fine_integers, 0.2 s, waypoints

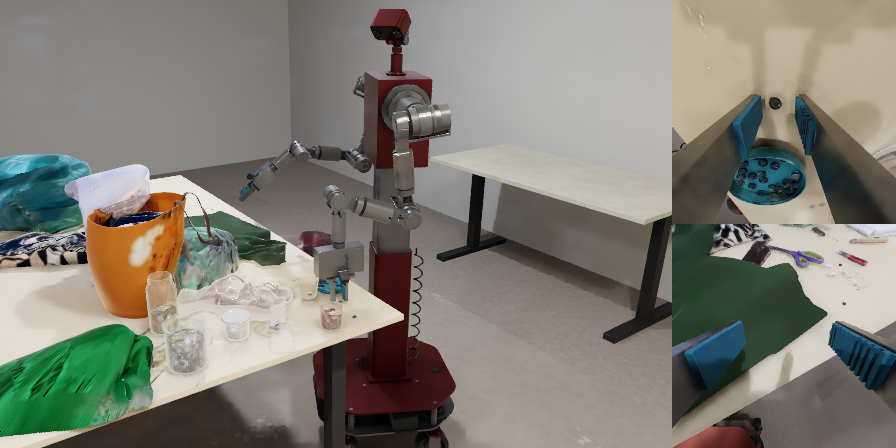R 525 -376 108, 76 0 -65, 0 -100 0, 74. L 225 413 18, -1 1 -100, 96 27 0, 30. Base. Head 51 47. Camera 431 2017 843, -11 -93 -34, -99 12 0
52541,-37617,10766,28539,-58,13063,7400,22484,41312,1830,-18955,-24940,-23,3021,0,0,0,8884,8190

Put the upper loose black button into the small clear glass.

52537,-37613,10766,28535,-65,13069,7400,22525,41241,1626,-18985,-24950,-29,3040,-8,5,-1,8859,8191
